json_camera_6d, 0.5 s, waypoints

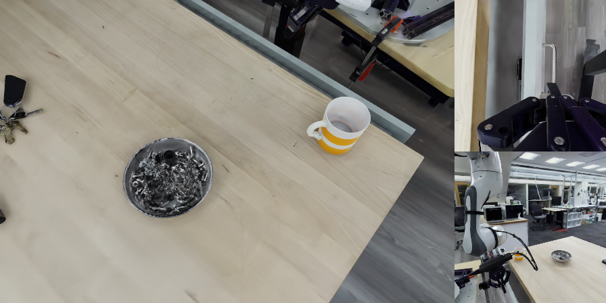R 141 -272 761, -41 32 85, 64 -56 52, 0. Camera 548, -1 -46 -89
{"arm": {"position": [0.141, -0.272, 0.761], "rotation": [-0.651, -0.759, -0.026, 0.637, -0.565, 0.524], "gripper": 0.000}}

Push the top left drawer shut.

{"arm": {"position": [0.141, -0.248, 0.804], "rotation": [-0.583, -0.813, 0.005, 0.599, -0.425, 0.679], "gripper": 0.000}}
